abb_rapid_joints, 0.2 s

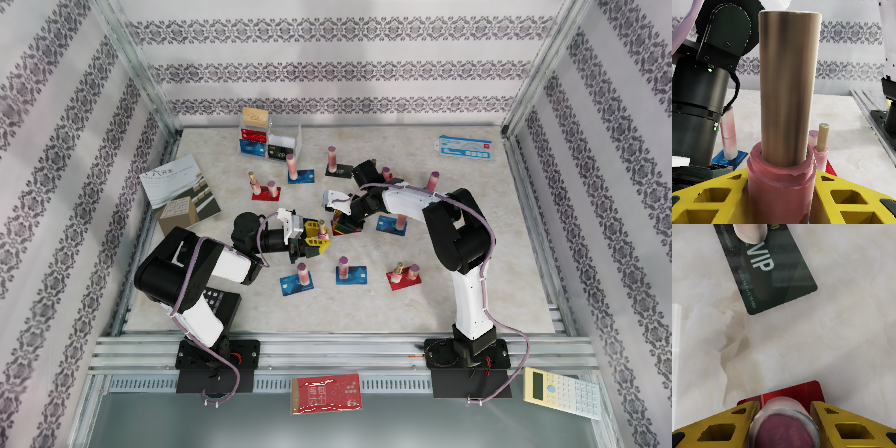R joints 31 120 79 -23 -31 -47, 360 12 33, 6 64 -77, 100 -8 1, 24. L joints -24 96 23 75 62 -2, 245 38 163, 9 -100 0, -100 -9 2, 24. Camera -174 0 957, 50 1 -87, 0 -100 -2
T_ROB_R: MoveAbsJ [31.3,120.3,78.9,-22.7,-31.4,-46.5], vmax, fine, tool0;
T_ROB_R: g_MoveTo 23.6;
T_ROB_L: MoveAbsJ [-23.7,96.4,22.8,75.1,61.6,-2.1], vmax, fine, tool0;
T_ROB_L: g_MoveTo 23.7;

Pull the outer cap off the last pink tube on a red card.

T_ROB_R: MoveAbsJ [31.2,120.5,79.5,-23.6,-31.4,-46.6], vmax, fine, tool0;
T_ROB_R: g_MoveTo 58.0;
T_ROB_L: g_MoveTo 0.0;
